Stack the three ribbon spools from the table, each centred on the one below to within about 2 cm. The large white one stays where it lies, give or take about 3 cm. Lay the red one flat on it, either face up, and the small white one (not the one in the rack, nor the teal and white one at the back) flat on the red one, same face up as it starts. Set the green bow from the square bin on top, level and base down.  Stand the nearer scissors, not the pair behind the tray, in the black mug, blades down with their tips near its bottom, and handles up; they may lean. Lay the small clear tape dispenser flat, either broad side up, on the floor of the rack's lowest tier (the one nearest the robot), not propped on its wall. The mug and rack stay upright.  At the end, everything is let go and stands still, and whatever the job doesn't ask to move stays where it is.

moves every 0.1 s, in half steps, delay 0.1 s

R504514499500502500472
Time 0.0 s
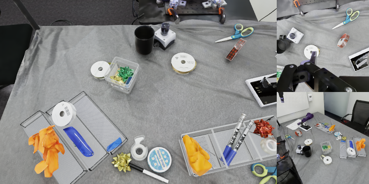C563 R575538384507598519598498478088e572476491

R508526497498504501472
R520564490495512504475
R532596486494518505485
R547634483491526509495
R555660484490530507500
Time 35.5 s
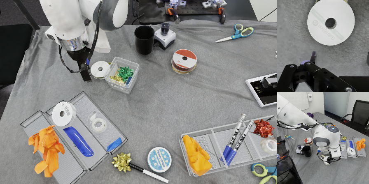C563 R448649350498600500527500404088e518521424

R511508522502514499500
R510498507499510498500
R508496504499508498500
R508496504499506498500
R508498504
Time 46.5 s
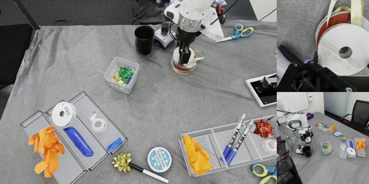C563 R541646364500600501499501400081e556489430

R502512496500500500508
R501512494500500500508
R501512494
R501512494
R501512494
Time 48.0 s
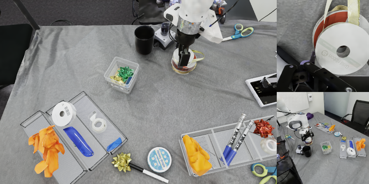C563 R540647362500600500498500400089e555490429

R450420502504492499500
R420410489504484499479
R396410476503478498479
R373418464504470495482
R360428454505466494492
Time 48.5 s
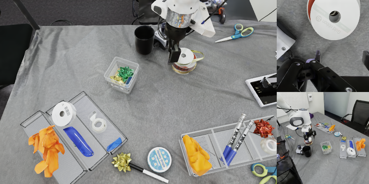C563 R526636358497600500505500400071e554487434

R355440447505464494500
R356450439504464492500
R361484435504464492500
R365514433503464490500
R389540442505470489500
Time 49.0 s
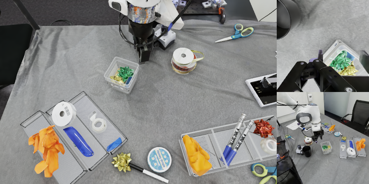C563 R497624348495600500525501403068e546490433

R413552452505476489500
R451542466503484490500
R481524477503488490500
R499506488501492492500
R506494495501494492500
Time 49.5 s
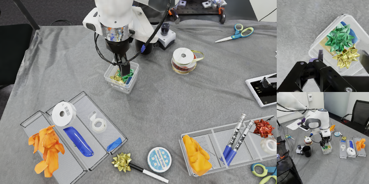C563 R482632341496600501535502406068e537500426

R510490500501494492500
R511490502501496492500
R511492502501496492500
R508494501
R504496502
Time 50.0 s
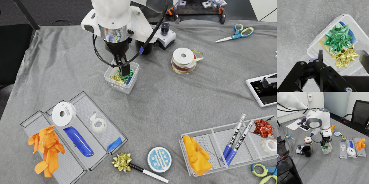C563 R483631341498600501537502407068e536501425

R502498503
hold
hold
hold
hold
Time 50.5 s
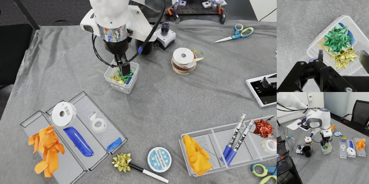C563 R483631341500600501538501407068e536501425

hold
R501510502
R501520502
R501532502
R501544502
R500550497
R498554494
R495554489
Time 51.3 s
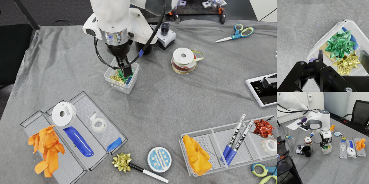C563 R485635342501600503538502407068e535503424

R493552488496500505500
R493546488496500505500
R493540490496500505500
R493526490496500505500
R493516493496500505500
